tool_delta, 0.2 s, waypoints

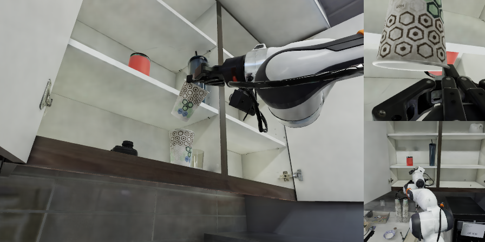R 13 -348 496, -82 -19 55, -58 22 -79, 2. Camera 542, -2 -40 92, 100 -4 0

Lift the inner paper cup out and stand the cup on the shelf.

R500527514493508496498
